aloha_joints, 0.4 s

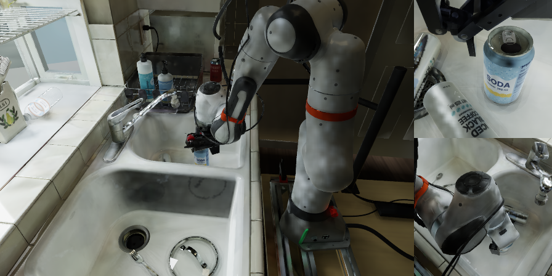R joints -1 5 -40 -153 -32 172 54, 366 -299 -75, 12 -26 -96, -90 -45 1, 88. Camera 247 604 657, 9 -80 -60, -99 -11 0
[-0.019, 0.082, -0.692, -2.672, -0.551, 3.001, 0.941, 1.00]

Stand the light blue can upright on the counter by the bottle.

[-0.099, 0.258, -0.598, -2.623, -0.457, 3.127, 0.884, 1.00]
